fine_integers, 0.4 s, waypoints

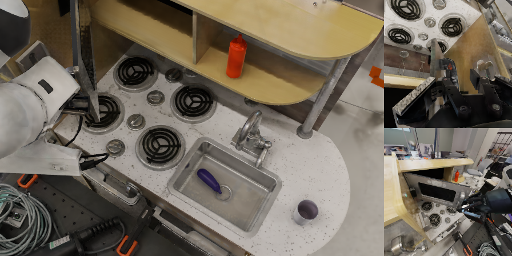R 429 112 316, 54 37 -76, -54 84 2, 40. Camera 232 -315 913, 40 28 -87, 57 -82 0
42889,11154,31556,-6779,23543,2841,4030

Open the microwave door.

41728,12108,32171,-6881,23439,2528,4030
